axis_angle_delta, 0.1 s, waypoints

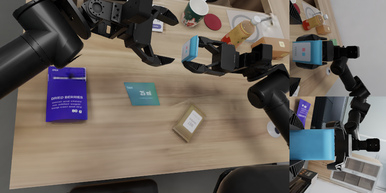R 458 -107 226, 14 99 -4, 96 -12 26, 52. L 457 -58 271, -7 -97 -22, -95 13 -28, 94. Camera 151 201 724, 31 -30 -90, -9 -95 29

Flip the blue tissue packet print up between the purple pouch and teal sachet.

right position: 0.3 0.9 0.8; rotation: 0.87 -0.49 0.02 2.4; gripper: 3.9
left position: 0.0 -0.6 0.0; rotation: -0.97 -0.22 0.12 0.5; gripper: 9.4
